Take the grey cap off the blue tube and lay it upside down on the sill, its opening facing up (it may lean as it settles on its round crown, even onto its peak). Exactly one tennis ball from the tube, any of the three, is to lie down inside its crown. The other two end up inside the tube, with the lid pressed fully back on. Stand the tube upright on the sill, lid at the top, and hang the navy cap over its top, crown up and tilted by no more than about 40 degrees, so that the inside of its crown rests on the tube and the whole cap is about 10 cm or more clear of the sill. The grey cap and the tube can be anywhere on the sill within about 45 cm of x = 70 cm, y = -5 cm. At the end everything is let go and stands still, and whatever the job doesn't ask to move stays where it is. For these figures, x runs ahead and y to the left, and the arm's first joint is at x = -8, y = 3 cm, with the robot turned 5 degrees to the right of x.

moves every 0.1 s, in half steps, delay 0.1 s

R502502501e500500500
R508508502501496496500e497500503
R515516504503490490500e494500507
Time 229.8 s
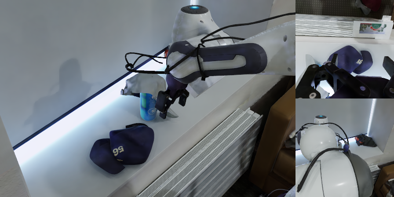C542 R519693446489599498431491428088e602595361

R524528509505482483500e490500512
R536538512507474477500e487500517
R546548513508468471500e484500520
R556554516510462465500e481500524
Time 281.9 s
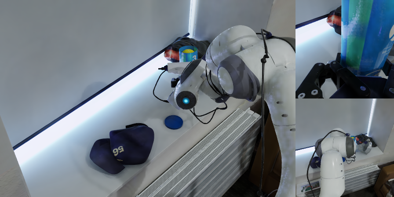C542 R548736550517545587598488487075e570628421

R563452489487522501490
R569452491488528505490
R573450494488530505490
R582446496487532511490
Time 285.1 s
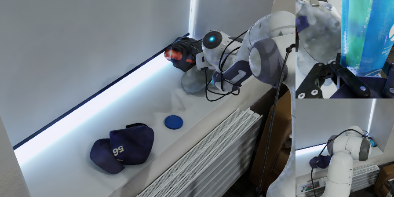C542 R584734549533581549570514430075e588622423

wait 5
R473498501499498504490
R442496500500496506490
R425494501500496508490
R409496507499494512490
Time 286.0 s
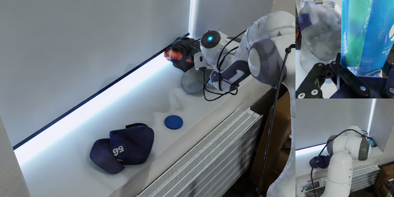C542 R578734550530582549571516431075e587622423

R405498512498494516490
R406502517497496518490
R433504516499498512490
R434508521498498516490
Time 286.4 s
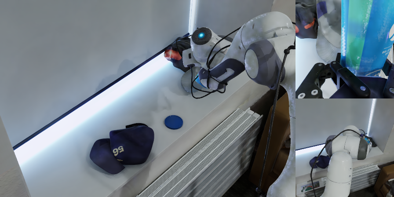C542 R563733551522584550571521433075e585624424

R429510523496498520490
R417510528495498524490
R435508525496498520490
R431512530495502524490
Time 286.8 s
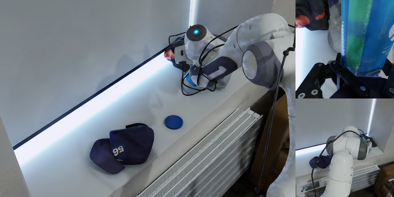C542 R552734553513586549570527433075e585627426

R428516534492504527490
R421518538491506531490
R416526545490510537490
R417530551488514540490
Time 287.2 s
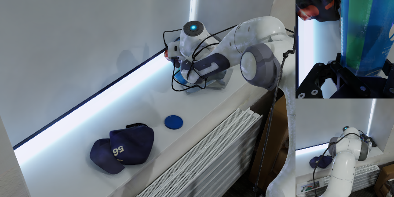C542 R541736557502589545564534431075e585633431

R437528546491514533490
R446534551490518535490
R449538554487522538490
R463546558486524542490
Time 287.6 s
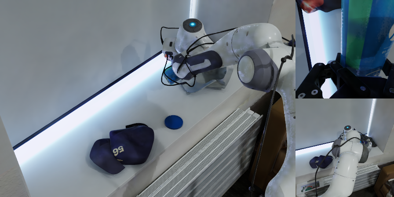C542 R531740562490591540551540424075e586643436

R476550562488526542490
R515558556490520535490
R544560550493512525490
R563558543495506519490
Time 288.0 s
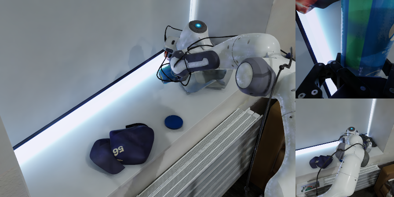C542 R531749568479591537537542417075e589655441

R566552538497504518490
R551534531495502524490
R537518525494502527490
R519498520493502533490
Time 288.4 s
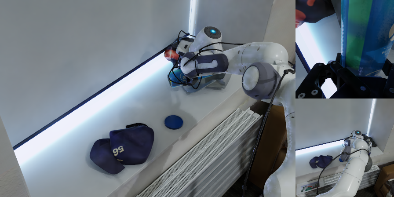C542 R540757571472590534532543415075e595663444

R509486513492502535490
R502478509489500538490
R500474506489500538490
R500480506492500529490
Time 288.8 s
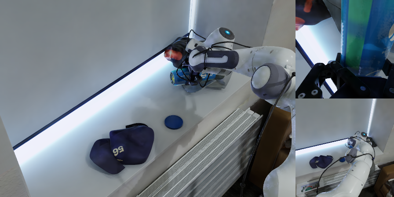C542 R541756572457585530525543413075e601667444

R502486509495502517490
R498492506497502510490
R495492505498500506490
R495490503
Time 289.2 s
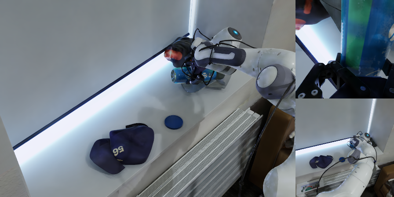C542 R542755573452583529522543412075e604669445

R499490504
R503492505
R503496503
R502506501505500491490
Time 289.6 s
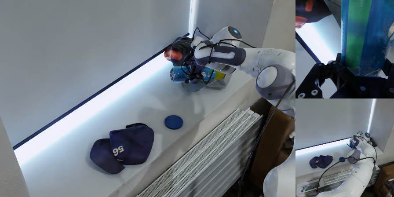C542 R541753573451582529521543412075e603670445

R501516498509500477490
R499522498512500466490
R497524497515502456490
R491510493515504454490
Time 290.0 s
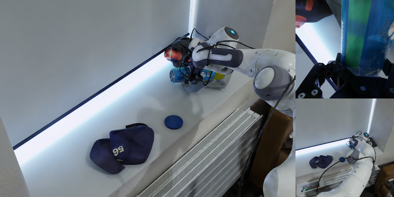C542 R540757573458585530527544414075e600669445

R488492492513506454490
R466454482511506462490
R447420474511508468490
R481406457510510465490
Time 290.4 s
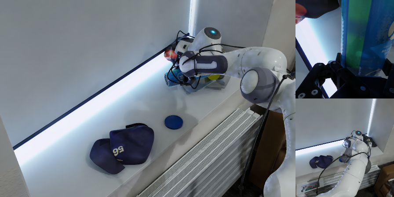C542 R532755573473589535535544417075e592665443

R527406441508512459490
R578424431504512455490
R610440421501512454490e496344443
R621452418500512456490e499356439
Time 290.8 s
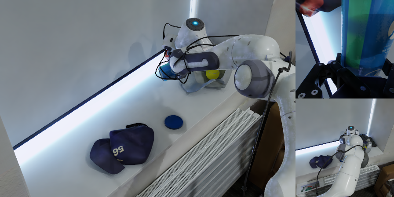C542 R532743568488591540541541418075e586652440

R622458416499508458490
R620460416501506459490
R618460415501504461490
R619462418501502461490
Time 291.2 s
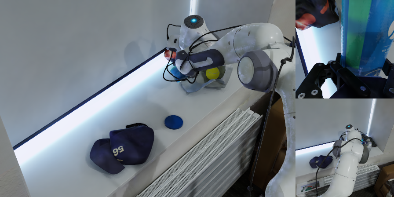C542 R545738561505592540548533418075e586639434

R619464419503500461490
R616466423502498463490
R616472429504494464490
R612478436505492466490
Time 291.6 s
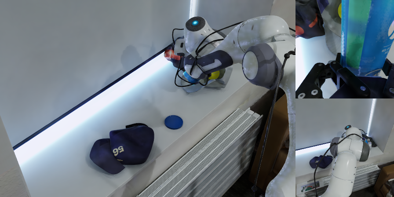C542 R560735555520589540556523421075e587630429

R606482443504492470490
R583484451504494478490
R567488463506494485490
R556488472508494488490
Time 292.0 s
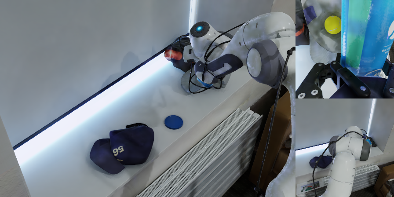C542 R572734551530586541562515423075e588626426

R548490478507494490490
R543492479507496491490
R535490481506496493490
R530490482505496495490
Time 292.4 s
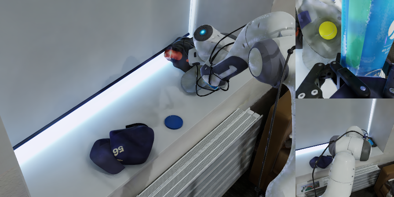C542 R578735551533584543565512425075e589625425

R528488481505496495490
R528488483505496495490
R530490484505496495490
R524488482505496497490
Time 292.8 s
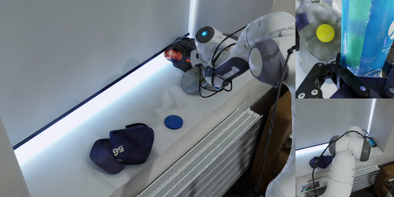C542 R581735551535583543567511426075e589625425

R518488480507496498490
R512488480506498500490
R510488480
R508488479
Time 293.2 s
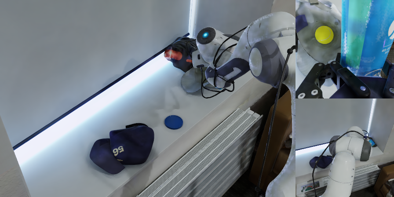C542 R582735551536582544567510427075e589624425

R508488479
R510492478
R509498477
R505504483
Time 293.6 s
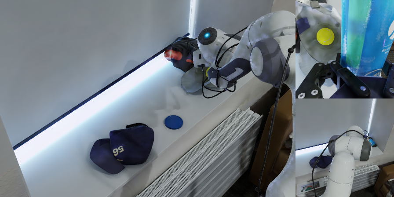C542 R583733550535581547568512427075e589623423

R501508490
R499506498
R497504503
R498502506
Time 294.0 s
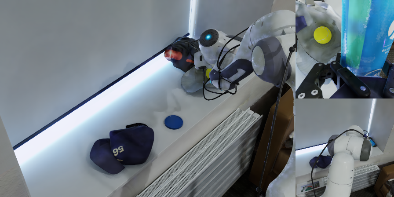C542 R583733548535582546567512427075e589621422

R500502506
R500502506
R500502506
R500502506
R498502506
R498502506
R498502506
R498502506
R498502506
R498502506
R499504504
R499504504
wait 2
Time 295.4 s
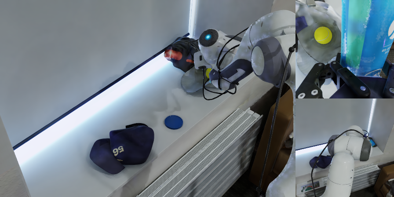C542 R583734548535581546567512427075e589622423

hold
hold
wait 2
R471498498505490495490
R440496498511484491490
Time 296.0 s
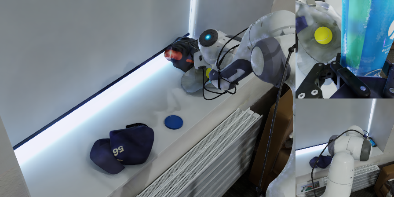C542 R582734549535581547568512428075e588622423

R429498494513482489490
R418498489516478488490
R415498486518474487490
R434498485515478490490
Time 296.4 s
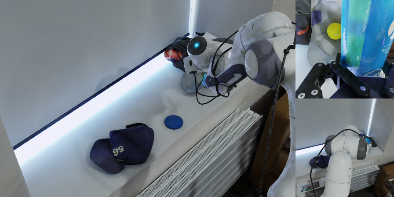C542 R569732550535574558578512438075e584622422

R433502481518474488490
R428504482518472487490
R445506482515476490490
R438516482515474490490
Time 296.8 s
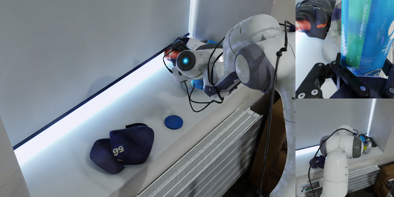C542 R557732549531565570587511451075e578623421

R432522483518470488490
R450520486515478492490
R446530487517476490490
R442536492520472489490
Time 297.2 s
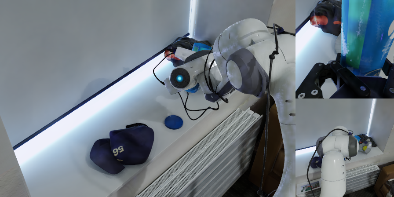C542 R547735547523557579593510466075e572625420

R436542498525466486490
R431548501529464485490
R429550507531464486490
R431550509530466490490
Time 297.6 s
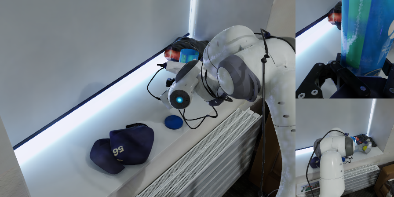C542 R537742546510544589599505486075e567630421

R449536510523476494490
R457534511522478496490
R466528511520480497490
R471526508520480497490
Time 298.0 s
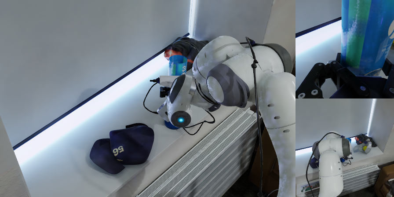C542 R529748547499533594600501501075e562636423

R476522506515486500490
R484522504510492501490
R491520502506496502490
R498520501
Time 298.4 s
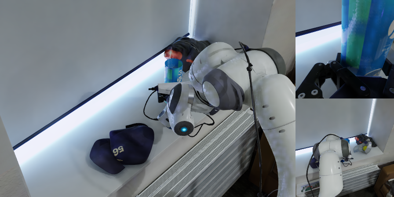C542 R526751548493527596600499507075e560640424

R499520502
R502520501
R502520501
R502516501
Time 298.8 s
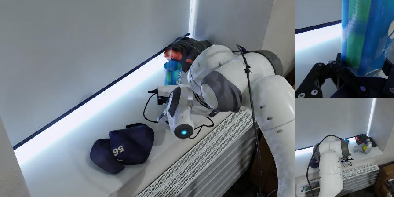C542 R526754548493527596600499508075e560642425

R502510501e492510500
R502506501e492506498
R502506499
R504506499
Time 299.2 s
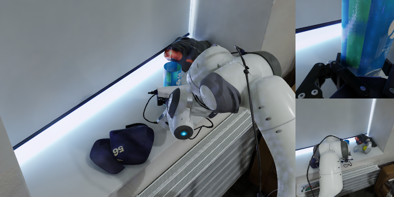C542 R525755548492526596600499508075e559643425

R505506497
R507506498
R505506497499502502514
R505506497498502501513
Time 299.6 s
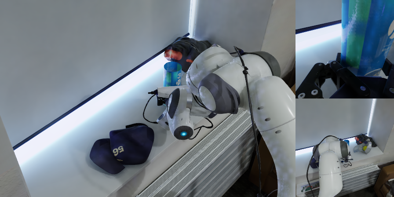C542 R525755548492526596600500508075e559643425

R505506497498502499513
R505506497498502499506
R502502499
hold
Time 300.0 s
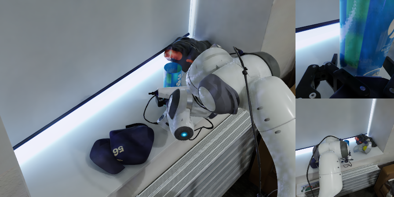C542 R526756548493526596600500508088e558644425

hold
hold
hold
hold
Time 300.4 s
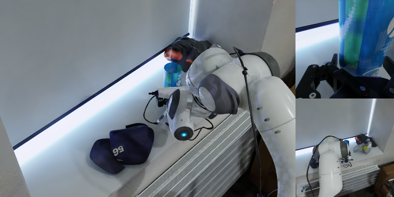C542 R526756548493527596600501507088e558644425

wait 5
R501498473
R505498447
R507496423
R510492405
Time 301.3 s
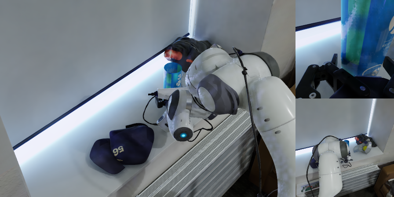C542 R526757544493528596600500507088e558642424

R514490394494504507500
R515494390485506515500
R515490411487506517500
R515494419482504512500
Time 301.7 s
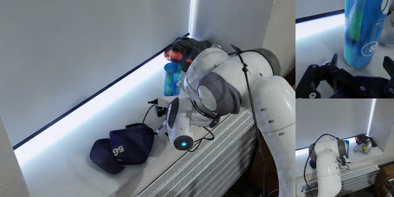C542 R526759531493533594600503506088e557637420

R515502427479502507500
R511506432480502505500
R508506442482500505500
R507502454486500504500
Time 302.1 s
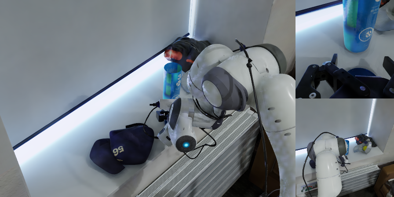C542 R527761523493543590600505505088e559632418

R508504465490500499500
R508506473492500498500
R507510477493498494500
R506510479494496492500
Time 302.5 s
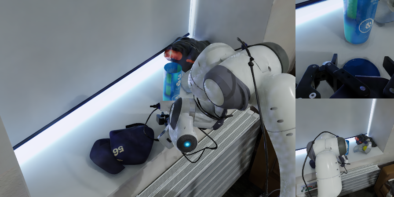C542 R527763519493547588600505505088e559631417

R505510481492496491500
R505512481492496491500
R506510485494498492500
R505504491498498493500
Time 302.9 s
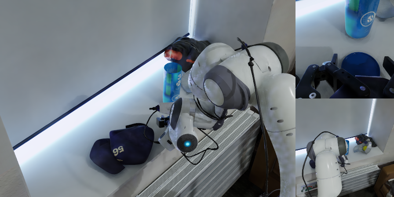C542 R527765517493551586600502507088e559631417

R506500493
R505500495
R505500495
R505500495
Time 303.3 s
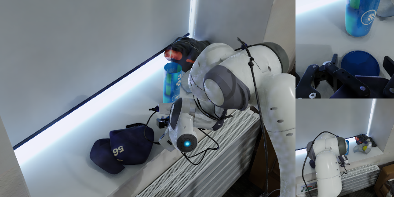C542 R527766517493551586600501507088e559631417

R505500495
R503498497
R502498499
R502496501
